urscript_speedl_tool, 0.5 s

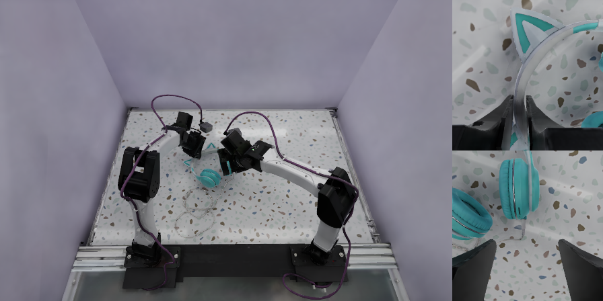R 42 817 462, -19 83 52, 95 1 32, 78. L -122 905 574, 41 86 31, 75 -13 -65, 13. Camera 965, 0 83 55, 100 0 0

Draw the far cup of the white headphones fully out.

speedl(in_tool([0.001, 0.000, 0.001, -0.01, -0.01, 0.00]), a=5) # right
rq_move(29) # right
speedl(in_tool([0.001, 0.001, 0.001, 0.00, -0.01, 0.01]), a=5) # left
rq_move(255) # left
